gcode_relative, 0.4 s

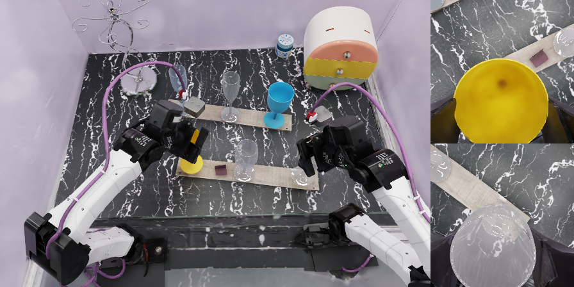R 183 -225 177, 62 28 -73, 41 -91 -1, 68. L 254 115 186, 54 -41 -73, -61 -80 -1, 79. Camera -174 47 962, 47 -1 -88, -8 -100 -3

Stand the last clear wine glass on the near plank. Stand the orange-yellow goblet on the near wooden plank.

T1 G91 G1 X-0.4 Y1.4 Z-15.6 A-0.2 B0.9 C0.3 S55.6
T2 G91 G1 X-0.1 Y-1.0 Z-15.1 A0.3 B0.6 C0.0 S68.1
